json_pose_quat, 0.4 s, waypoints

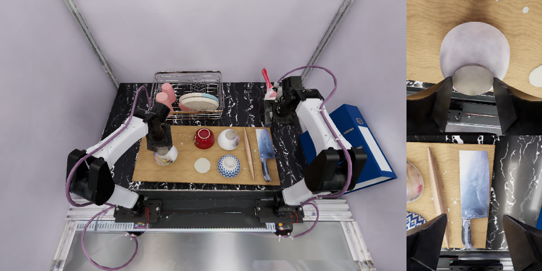R 336 -299 182, 40 0 -91, 1 -100 1, 77. L 247 209 117, 22 5 -98, 17 -99 -1, 55. Camera -121 11 854, 51 1 -86, 0 -100 -1
{"right": {"position": [0.336, -0.299, 0.182], "rotation": [0.002, 0.978, 0.004, 0.207], "gripper": 0.077}, "left": {"position": [0.247, 0.209, 0.117], "rotation": [0.014, -0.990, -0.085, -0.110], "gripper": 0.055}}

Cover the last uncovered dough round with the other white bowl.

{"left": {"position": [0.209, 0.057, 0.125], "rotation": [0.023, -0.987, -0.107, -0.121], "gripper": 0.041}}
